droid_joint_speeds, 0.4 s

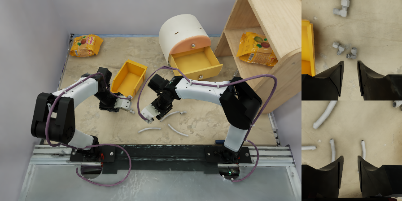R joints 53 104 68 -41 -16 -81, 209 -1 44, -10 34 -93, 70 69 17, 31. L joints -11 84 46 -49 19 91, 226 235 37, -2 -33 -95, -97 23 -5, 32. Camera -168 31 879, 46 1 -89, 1 -100 -1

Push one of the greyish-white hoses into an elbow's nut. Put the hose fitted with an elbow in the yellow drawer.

[0.00, -0.01, -0.01, 0.01, -0.01, 0.01, 0.66, 0.00, 0.00, 0.00, 0.00, 0.00, 0.00, 0.64]
